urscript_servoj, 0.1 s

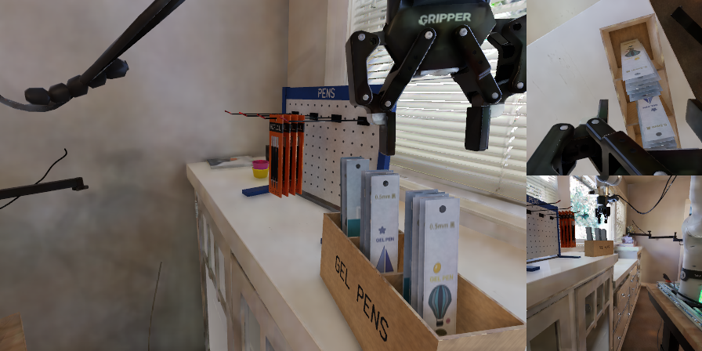R joints -13 0 -26 -102 -6 106 -77, 444 -380 228, -1 -11 -99, -65 75 -8, 70. Camera 163 -463 272, 66 70 -27, 73 -68 0
servoj([-0.2210, -0.0035, -0.4472, -1.7791, -0.1005, 1.8545, -1.3470])
rq_move(51)

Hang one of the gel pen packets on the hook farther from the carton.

servoj([-0.2262, 0.0471, -0.4582, -1.7518, -0.1609, 1.8279, -1.5564])
